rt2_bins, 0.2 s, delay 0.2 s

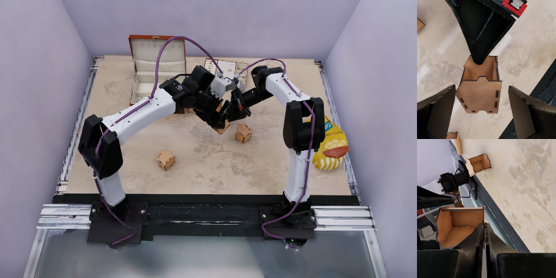R 326 -70 143, -21 84 -50, 8 -49 -87, 2. L 298 -35 182, 25 -60 -76, -74 -62 25, 69. Camera -193 -7 960, 47 0 -88, 3 -100 2

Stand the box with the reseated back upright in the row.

0 128 127 127 126 128 128 255 124 135 139 128 128 128 51
